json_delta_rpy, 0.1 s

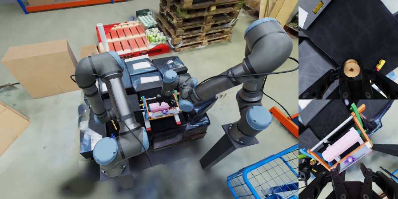R 312 6 259, 2 0 -100, -60 -80 -1, 70. L 435 344 4, 0 -1 -100, -75 66 0, 47. Camera -264 245 1146, 59 -12 -79, -22 -98 -1

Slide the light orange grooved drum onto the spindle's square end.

{"left": {"position": {"x": 0.2, "y": 0.0, "z": 3.1}, "grip": 0.08}}
